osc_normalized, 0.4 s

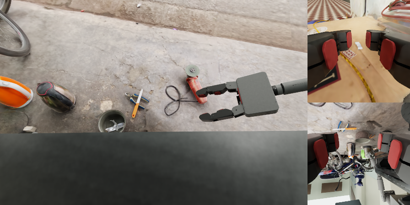R 423 -243 253, 0 85 -53, -100 1 1, 106. L -100 776 27, -75 57 -33, 62 78 -5, 49. Base. Camera 139 1 928, 41 -1 -91, -1 -100 0

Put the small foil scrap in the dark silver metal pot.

[0.000, 0.000, 0.000, 0.000, 0.000, 0.000, -1.00, -0.008, 0.006, -0.017, 0.004, -0.023, -0.004, 1.00, 0.000, 0.000, 0.000]
